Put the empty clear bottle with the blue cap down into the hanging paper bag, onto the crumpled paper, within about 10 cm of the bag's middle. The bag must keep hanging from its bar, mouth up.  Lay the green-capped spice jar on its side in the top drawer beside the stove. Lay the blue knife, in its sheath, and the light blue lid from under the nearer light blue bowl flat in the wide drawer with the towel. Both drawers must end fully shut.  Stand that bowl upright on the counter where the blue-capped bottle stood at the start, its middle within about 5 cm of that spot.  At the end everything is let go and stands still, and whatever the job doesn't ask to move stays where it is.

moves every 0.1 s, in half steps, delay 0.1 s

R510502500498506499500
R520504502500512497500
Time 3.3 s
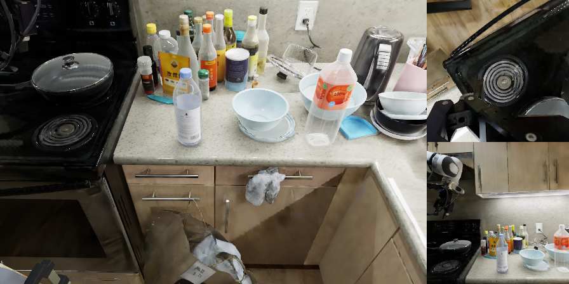C543 R398568399470595494417477550088e411496282

R549508503497526493500
R576512503497540488500
R601516503496552482500
R614518503494560481500
R618516500495564479500
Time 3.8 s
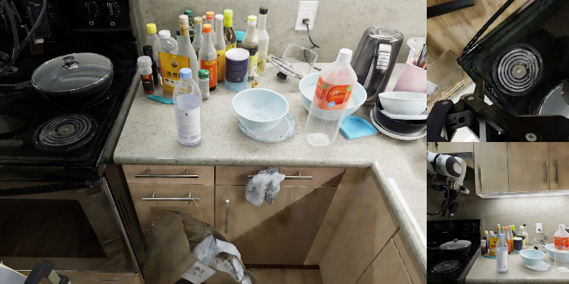C543 R409569400474597497427483566088e412496283

R619516499495566479500
R619516499495566479500
R618516500495568479500
R616516502495566479500
R615518504495566479500
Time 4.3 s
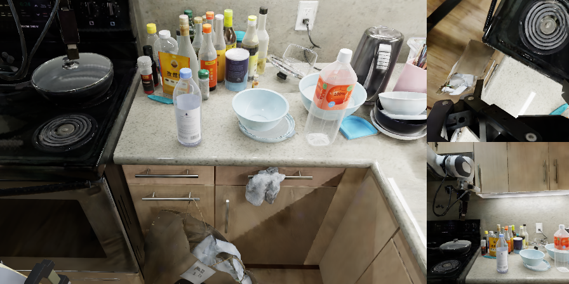C543 R431572400486599501459494591088e413496283

R604518506496560482500
R594516506497554483500
R576512507498544486500
R563508508498536489500
R547504509499526492500
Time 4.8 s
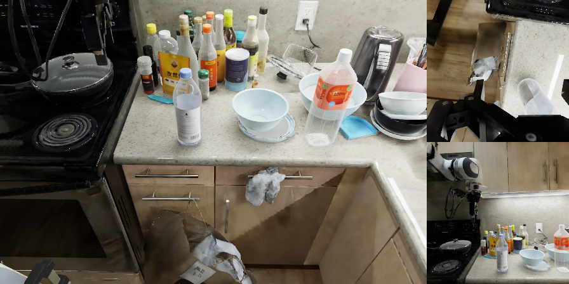C543 R449576400497600501491499600088e414496285

R539500511499520494500
R527496510499512494500
R520496510501508496500
R514494508
R511494508
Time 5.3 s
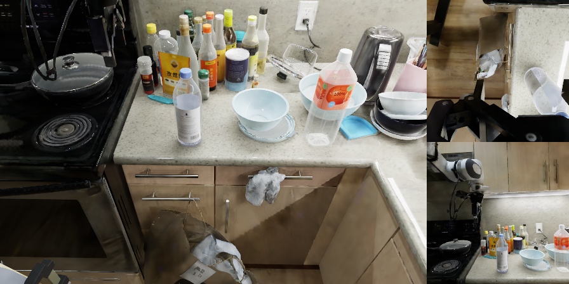C543 R453577400499600500501500600088e415497287

R511494508
R510496507
R508496506
R507500505
R503500502
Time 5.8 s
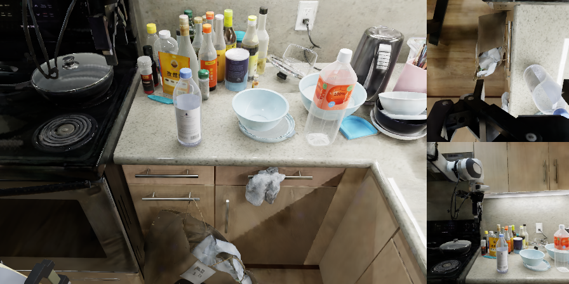C543 R454576401500600500502500600088e415497287

hold
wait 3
R508502506
R519504511
R549510525
R574516538
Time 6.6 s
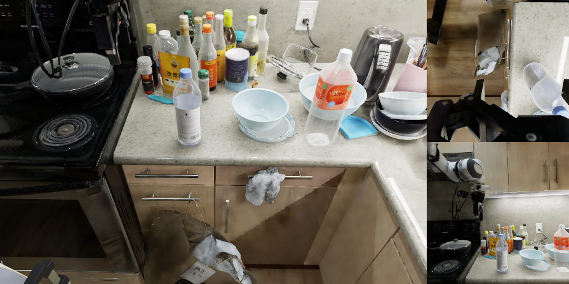C543 R456576402501600500503500600088e417497289

R599522554
R617526564
R620530573
R615534580
R590538584498494503500
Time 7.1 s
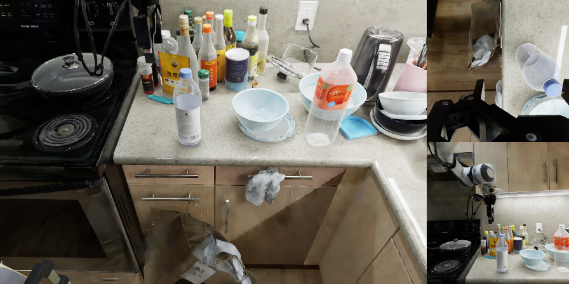C543 R474580410501600501505499600088e424500300

R567542585498494503500
R541540576496494502500
R522536565
R511524547
R500514534
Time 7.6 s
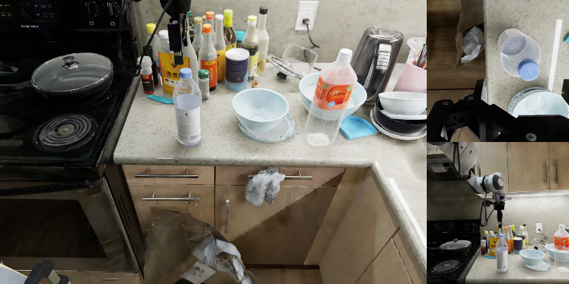C543 R486589424500600501504499600088e434508315

R494502518
R493496507
R491494499
R491494496
R492496494
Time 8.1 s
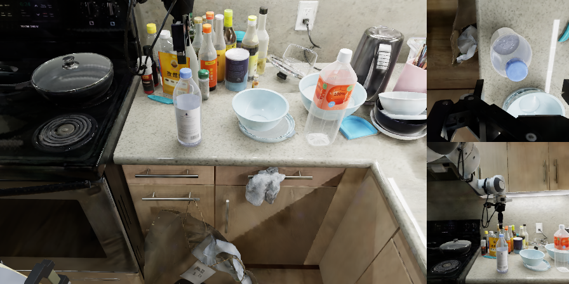C543 R487590427500600501503499600088e435510318

R493498495
R497500498
hold
hold
hold
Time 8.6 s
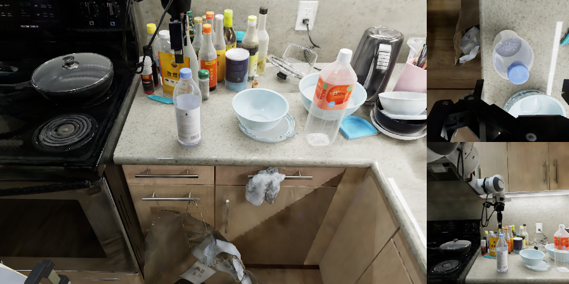C543 R485589427500600499502501600088e435510318

hold
hold
hold
hold
R499514502502502501490
R499528502502502501490
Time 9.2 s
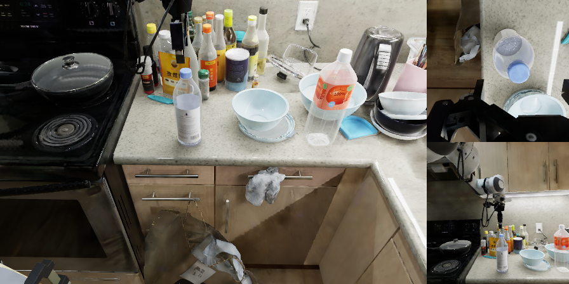C543 R486590427500600499502501600087e435511319

R502552504502502501474
R504574505503502500483
R503574507503502500477
R500564503503502500487
R499542502504502498495
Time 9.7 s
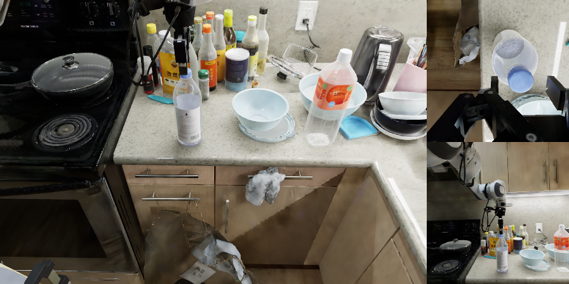C543 R486600428499600498502502600053e436513321

R497522500
R498510499
R497506498
R498504496504502498460
R498504496504502498460
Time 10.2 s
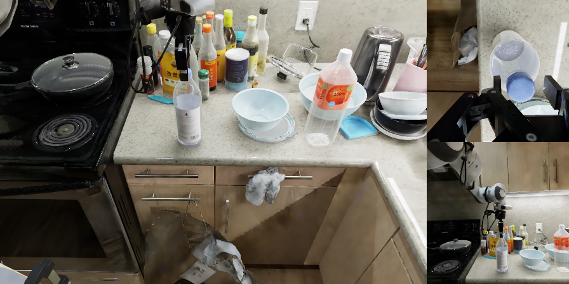C543 R486603428500600498502502600052e437513322

R498504496504502498460
R498504496504502498460
R497502493503502500467
R497502493503502500468
R497502493502502501468
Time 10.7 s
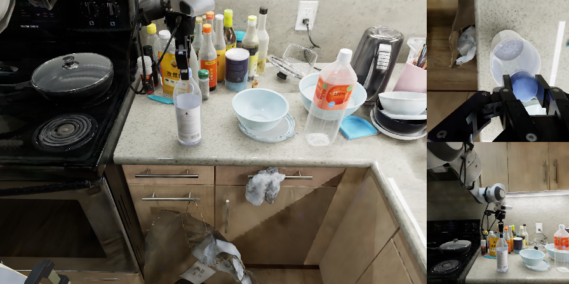C543 R487603428500600499502501600032e436513321

R496502495
R497502498
hold
hold
R498488499
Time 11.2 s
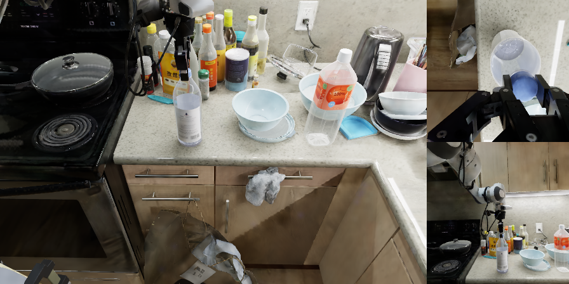C543 R486603428501600500502500600032e436512320

R498476499
R498456499
R498436499
R500434500
R500438503
R500456503
R501472506
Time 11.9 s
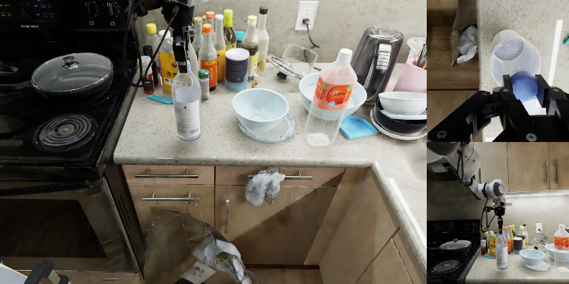C543 R486596427501600500503500600032e435511319

R501482506
R501484506
R503484507
R503484507
R503486507
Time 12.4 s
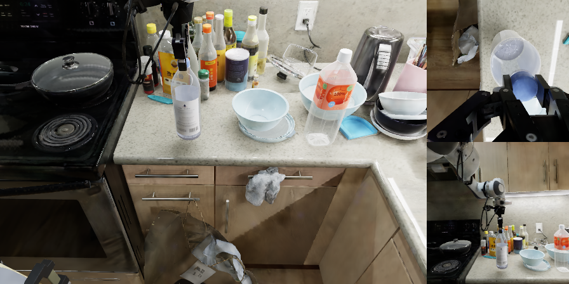C543 R486594427500600500503500600032e435511319

R504492508
R504498508
R504504505
R502506504
R500504503
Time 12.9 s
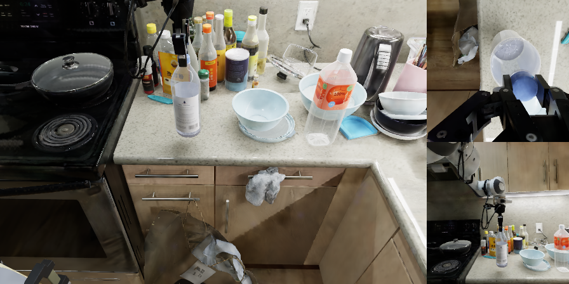C543 R486593427500600500503500600032e435511319

hold
hold
hold
hold
hold
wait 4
